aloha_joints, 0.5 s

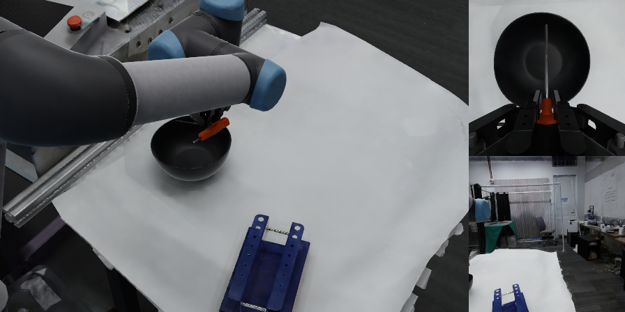R joints -173 -68 96 -116 -85 -81, 572 223 139, -6 9 -99, 100 -4 -6, 15. Camera -60 -436 999, 50 47 -72, 68 -73 0
[-3.028, -1.184, 1.680, -2.020, -1.479, -1.413, 0.18]

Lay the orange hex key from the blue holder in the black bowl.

[-3.025, -1.108, 1.743, -2.158, -1.500, -1.409, 0.01]
